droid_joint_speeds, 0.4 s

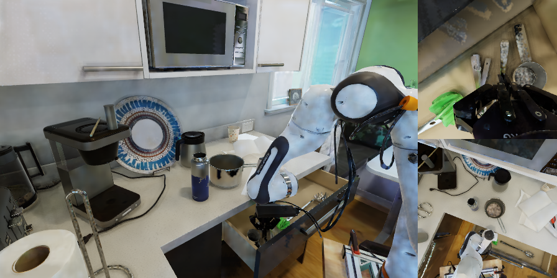R joints -9 20 -12 -145 24 156 18, 385 -160 -141, -8 12 -99, 88 48 -1, 7. Camera 288 537 551, 43 -83 -36, -89 -46 0

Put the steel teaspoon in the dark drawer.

[0.00, 0.00, 0.00, 0.00, 0.00, 0.01, 0.00, 0.74]
